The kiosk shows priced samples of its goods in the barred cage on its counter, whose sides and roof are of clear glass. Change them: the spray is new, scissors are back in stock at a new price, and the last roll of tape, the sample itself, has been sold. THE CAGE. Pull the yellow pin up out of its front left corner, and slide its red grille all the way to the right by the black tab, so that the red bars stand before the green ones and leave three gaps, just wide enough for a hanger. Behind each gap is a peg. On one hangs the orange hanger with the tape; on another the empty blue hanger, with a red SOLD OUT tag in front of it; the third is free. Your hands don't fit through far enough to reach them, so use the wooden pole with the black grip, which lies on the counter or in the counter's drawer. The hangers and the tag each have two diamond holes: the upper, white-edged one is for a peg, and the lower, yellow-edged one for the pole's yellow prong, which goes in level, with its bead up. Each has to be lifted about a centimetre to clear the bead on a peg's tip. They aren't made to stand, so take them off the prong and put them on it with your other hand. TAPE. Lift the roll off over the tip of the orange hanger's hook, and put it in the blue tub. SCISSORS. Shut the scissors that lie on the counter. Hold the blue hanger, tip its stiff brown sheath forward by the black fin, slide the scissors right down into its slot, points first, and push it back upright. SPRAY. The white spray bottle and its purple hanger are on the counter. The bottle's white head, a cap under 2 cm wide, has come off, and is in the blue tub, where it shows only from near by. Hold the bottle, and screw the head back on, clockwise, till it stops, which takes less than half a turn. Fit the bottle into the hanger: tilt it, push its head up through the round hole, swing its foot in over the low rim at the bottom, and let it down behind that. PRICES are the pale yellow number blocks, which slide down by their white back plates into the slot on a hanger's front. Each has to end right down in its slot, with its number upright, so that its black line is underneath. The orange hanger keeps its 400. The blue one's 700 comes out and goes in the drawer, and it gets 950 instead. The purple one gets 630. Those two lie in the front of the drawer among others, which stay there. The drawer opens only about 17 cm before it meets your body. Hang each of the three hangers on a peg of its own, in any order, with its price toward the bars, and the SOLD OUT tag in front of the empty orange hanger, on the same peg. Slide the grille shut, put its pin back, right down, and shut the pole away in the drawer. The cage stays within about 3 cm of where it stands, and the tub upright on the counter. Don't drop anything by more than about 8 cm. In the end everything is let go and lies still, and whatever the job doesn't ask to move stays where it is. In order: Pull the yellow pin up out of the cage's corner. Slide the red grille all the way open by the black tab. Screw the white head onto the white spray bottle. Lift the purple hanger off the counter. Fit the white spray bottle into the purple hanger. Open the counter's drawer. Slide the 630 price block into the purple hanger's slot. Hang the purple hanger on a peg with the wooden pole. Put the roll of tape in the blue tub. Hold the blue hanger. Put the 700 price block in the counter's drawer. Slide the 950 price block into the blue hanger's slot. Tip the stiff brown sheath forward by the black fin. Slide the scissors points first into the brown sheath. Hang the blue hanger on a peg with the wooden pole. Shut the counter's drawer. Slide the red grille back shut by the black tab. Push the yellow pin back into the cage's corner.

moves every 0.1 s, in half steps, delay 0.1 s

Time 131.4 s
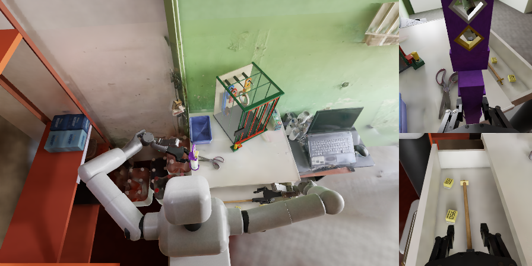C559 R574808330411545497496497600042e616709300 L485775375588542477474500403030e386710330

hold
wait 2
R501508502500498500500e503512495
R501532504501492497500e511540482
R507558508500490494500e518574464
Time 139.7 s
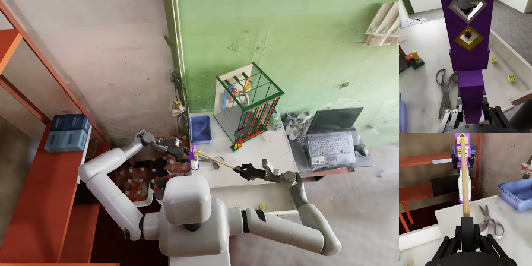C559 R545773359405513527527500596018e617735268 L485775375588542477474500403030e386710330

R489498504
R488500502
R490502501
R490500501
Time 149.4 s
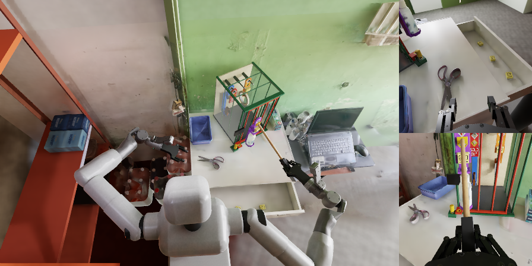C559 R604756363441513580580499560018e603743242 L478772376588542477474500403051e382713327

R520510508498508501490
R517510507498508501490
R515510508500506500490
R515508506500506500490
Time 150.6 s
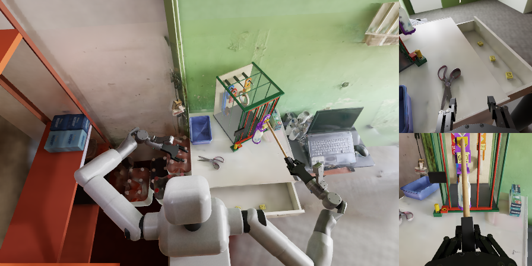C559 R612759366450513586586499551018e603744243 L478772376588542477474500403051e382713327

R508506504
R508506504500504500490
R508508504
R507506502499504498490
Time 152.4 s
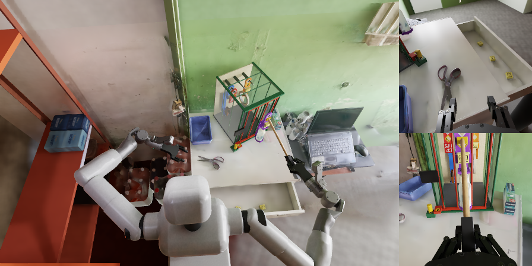C559 R613761371454514588588499547018e604745245 L478772376588542477474500403051e382713327

R484498527
R486498520
R486498520
R487500523
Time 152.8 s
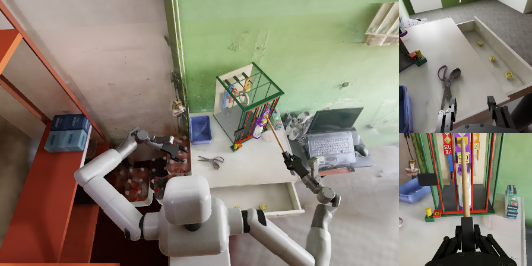C559 R611761376454513588589499546018e606745247 L478772376588542477474500403051e382713327

R484498527
R484498527
R486498522
R486498522
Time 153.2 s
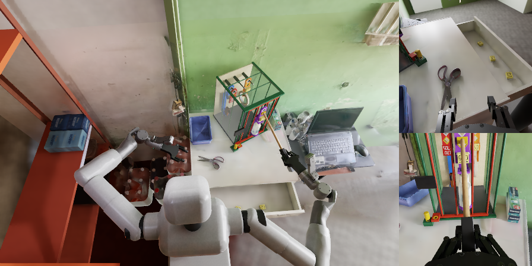C559 R608761381454513588588499547018e607745250 L478772376588542477474500403051e382713327

R487500523
R483498525
R483498525
R486498522
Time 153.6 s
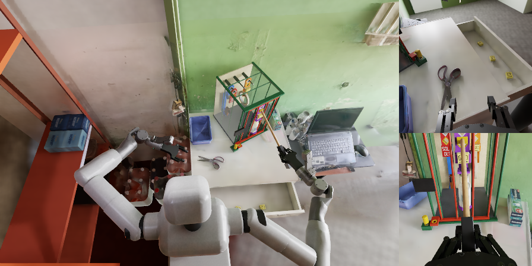C559 R606761385454513588589499547018e609745252 L478772376588542477474500403051e382713327

R486500522
R485500524
R484498527
R484498527
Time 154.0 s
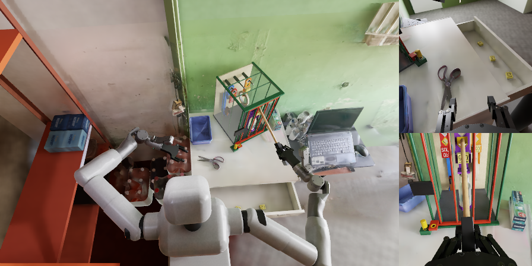C559 R603761391454513588589499547018e611744256 L478772376588542477474500403051e382713327

R486498522
R488500521
R487498523
R486498526
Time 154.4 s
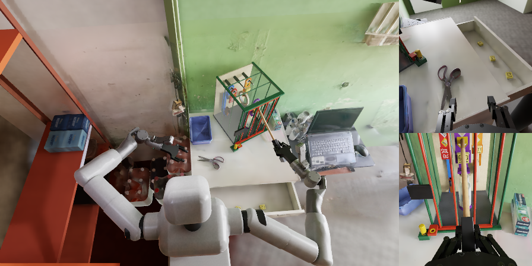C559 R600761395454514588588500547018e613743260 L478772376588542477474500403051e382713327

R486498526
R486498526
R486498526
R491498516
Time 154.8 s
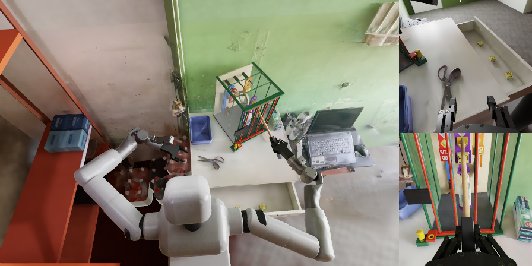C559 R597761401454514588588500547018e614742264 L478772376588542477474500403051e382713327

R491498516
R490498520
R487498523
R488498521
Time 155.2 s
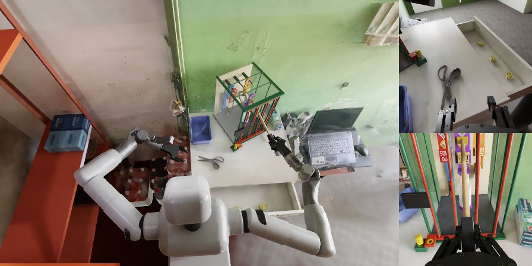C559 R595761404454513588588500547018e616741267 L478772376588542477474500403051e382713327

R489498518
R491498516
R492498515
R494498515
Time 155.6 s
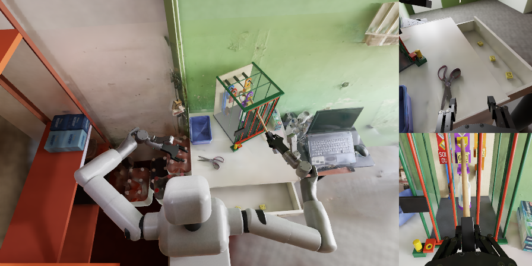C559 R593761408454514588588500547018e617739271 L478772376588542477474500403051e382713327

R494498513
R496498512
R496498508
R498498507
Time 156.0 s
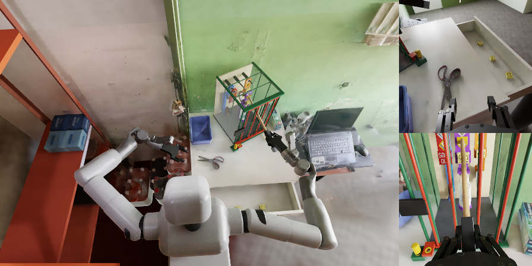C559 R592761410454514587588500547018e617738273 L478772376588542477474500403051e382713327

R498498507
R496496508
R496498508
R497498510
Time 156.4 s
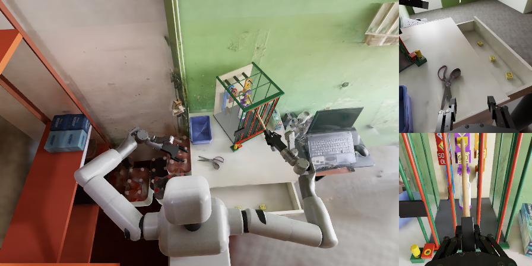C559 R591761411454514588588500547018e618737275 L478772376588542477474500403051e382713327

R497498510
R496498508
R496498508
R497498510
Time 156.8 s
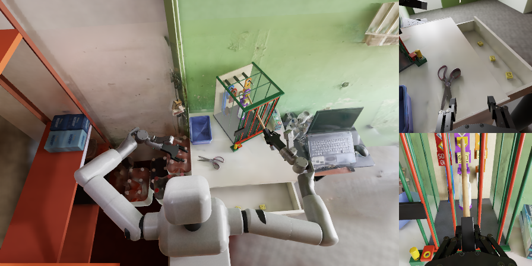C559 R590761413454514587588500547018e618736276 L478772376588542477474500403051e382713327

R497496510
R496498508
R497498505
hold
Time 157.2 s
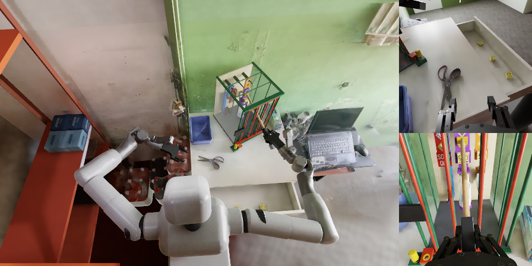C559 R589761414453514587588500547018e618736278 L478772376588542477474500403051e382713327

R501496502
R503496501
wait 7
R496500508
R494500513
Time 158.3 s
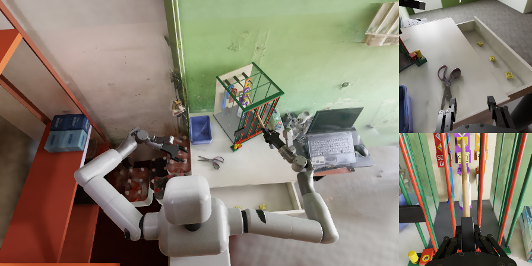C559 R590760415454513588588500547018e619735278 L478772376588542477474500403051e382713327

R492502513
R492502513
R492502515
R492502515
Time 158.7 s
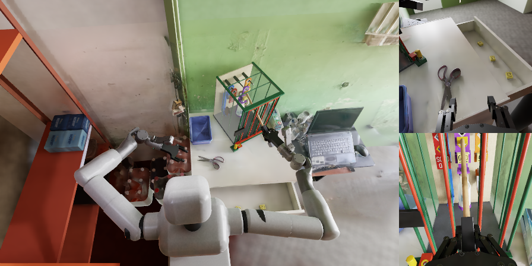C559 R588760417454513588588500547018e619733281 L478772376588542477474500403051e382713327

R492504513
R490504514
R490504514
R492504515
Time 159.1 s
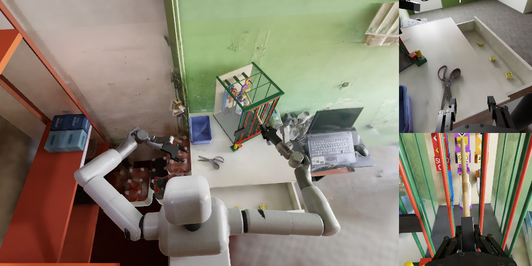C559 R586760421454513588588500547018e619730286 L478772376588542477474500403051e382713327

R489504518
R488504521
R492504513
R494506513
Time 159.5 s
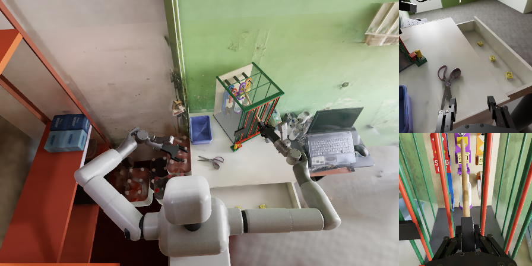C559 R585760424454513588588500547018e619727290 L478772376588542477474500403051e382713327

R491506516
R491506516
R492506513
R494506513
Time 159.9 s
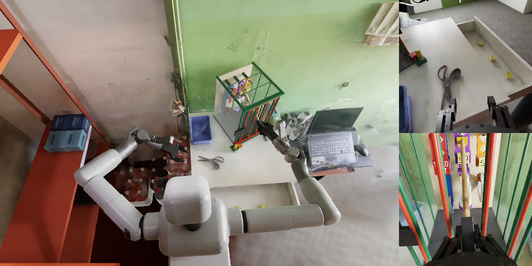C559 R583760427454513588588500547018e619724294 L478772376588542477474500403051e382713327

R494506513
R495506510
R497510505
R500514500
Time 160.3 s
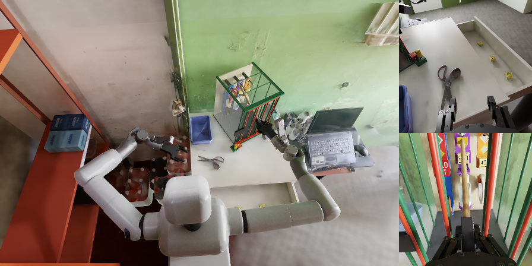C559 R582760430454513588588500547018e618722297 L478772376588542477474500403051e382713327

R501518497
R502516499
R500516500
R500514500
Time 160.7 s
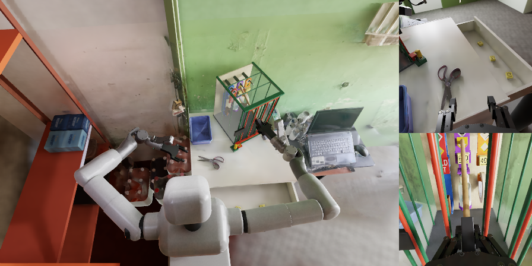C559 R582762430454513588588500547018e618722298 L478772376588542477474500403051e382713327

R501516497
R501516497
R502514499
R502514499
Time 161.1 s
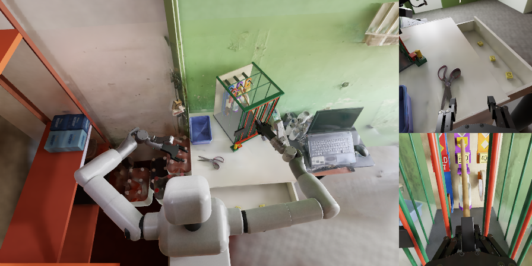C559 R582764430454513588588500547018e618721299 L478772376588542477474500403051e382713327

R502514499
R499516498
R501518497
R501518497
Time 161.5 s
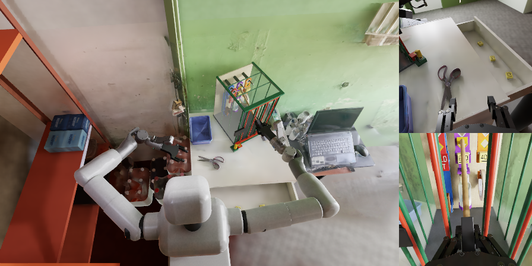C559 R582764430454512588588499547018e618721300 L478772376588542477474500403051e382713327

R501516497
R501512497
R501510497
R501510497
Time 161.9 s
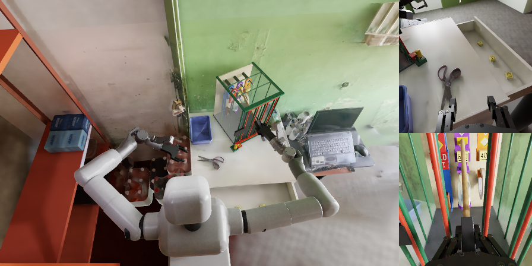C559 R582765430454512588588500547018e618721301 L478772376588542477474500403051e382713327

R501510497
R499508498
R499504498
hold
hold
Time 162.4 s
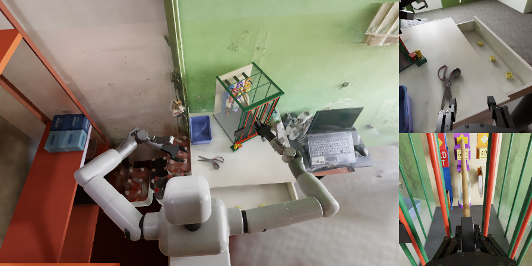C559 R582766429454513588588500547018e618721300 L478772376588542477474500403051e382713327

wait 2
R503500495499502498490
R504498492
R503494495
R503494497
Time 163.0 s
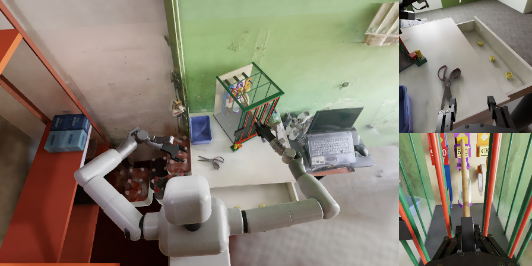C559 R582767428454514588589499546018e618722298 L478772376588542477474500403051e382713327

R504496494
R504496492
R504496494
R504494494
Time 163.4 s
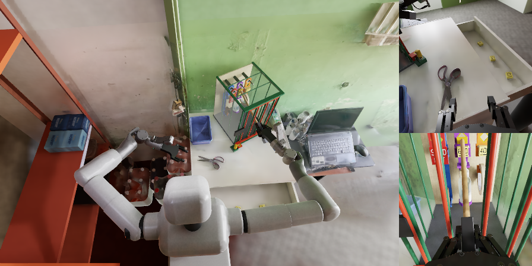C559 R583767427455514588589499546018e619723297 L478772376588542477474500403051e382713327

R504494494
R504496492
R504496492
R504496494
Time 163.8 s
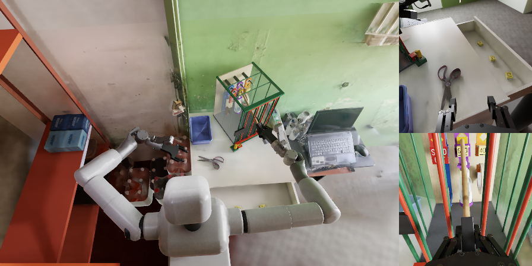C559 R584767425455514588589499546018e619724294 L478772376588542477474500403051e382713327

R504496494
R504496492
R504496492
R501494497
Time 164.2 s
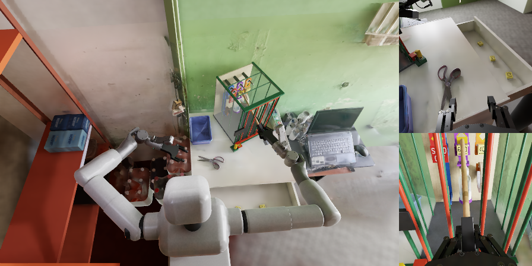C559 R585767424455514588589499546018e619725293 L478772376588542477474500403051e382713327

R500494500
R498494501
R498494501
R498496501
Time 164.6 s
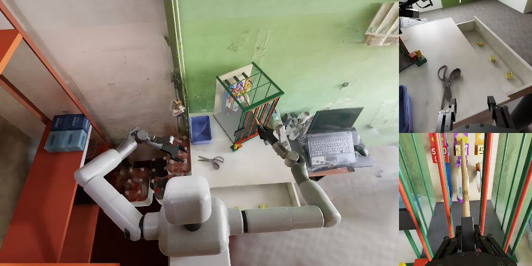C559 R585767424455514588589499546018e619726292 L478772376588542477474500403051e382713327

R500496500
hold
hold
hold
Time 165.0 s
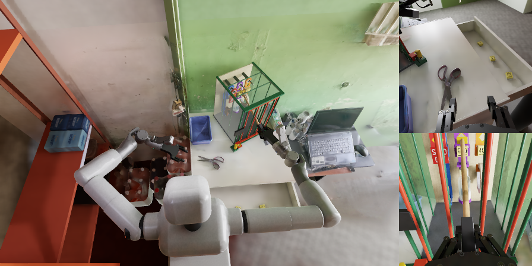C559 R585766424455514588589499546018e619726292 L478772376588542477474500403051e382713327

hold
hold
R503498495e500504494
R512492479501498504490e502516474
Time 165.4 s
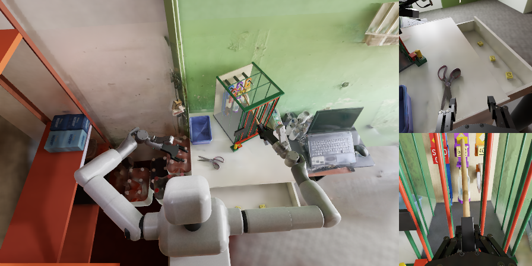C559 R585766423454514588589499546018e619727289 L478772376588542477474500403051e382713327

R527488455503496508490e501532447
R546488431504496507490e496548421
R562486414504498507490e488558403
R571488398504500505490e477562394
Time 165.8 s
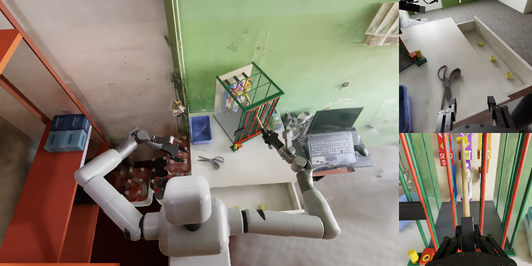C559 R590763413450510586587501550018e618733279 L478772376588542477474500403051e382713327

R573492386e463562390
R575500379e451560394
R570506381499506503490e446552404
R557508394499508503490e445542419
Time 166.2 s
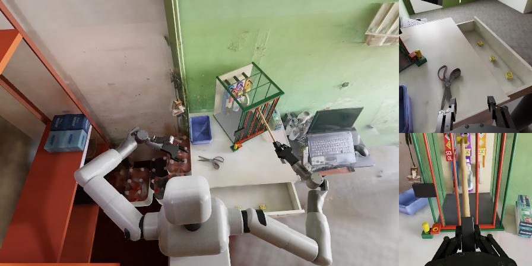C559 R606763386450509586587502550018e610746257 L478772376588542477474500403051e382713327

R541510414498508501490e454530440
R524508447498506501490e471516463
R510504480e489506485
R501502496
